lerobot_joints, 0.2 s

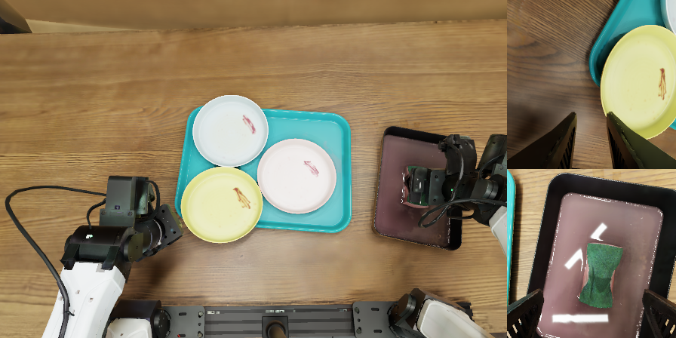R joints -23 74 42 -37 -12 -17, 268 -327 95, 41 4 -91, -4 -100 -6, 90. L joints -3 56 33 -52 7 -34, 185 217 93, 26 -14 -95, 45 -86 25, 27. Camera 67 37 788, 33 1 -95, -2 -100 -2
{"right_j1.pos": -22.8, "right_j2.pos": 73.7, "right_j3.pos": 41.5, "right_j4.pos": -37.1, "right_j5.pos": -12.1, "right_j6.pos": -16.9, "right_grip.pos": 100, "left_j1.pos": -2.7, "left_j2.pos": 55.6, "left_j3.pos": 33.0, "left_j4.pos": -51.7, "left_j5.pos": 7.0, "left_j6.pos": -33.9, "left_grip.pos": 30}

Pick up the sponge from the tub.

{"right_j1.pos": -22.2, "right_j2.pos": 75.6, "right_j3.pos": 43.6, "right_j4.pos": -37.7, "right_j5.pos": -8.5, "right_j6.pos": -16.5, "right_grip.pos": 100, "left_j1.pos": 1.0, "left_j2.pos": 66.8, "left_j3.pos": 39.3, "left_j4.pos": -55.1, "left_j5.pos": 15.0, "left_j6.pos": -35.0, "left_grip.pos": 29}
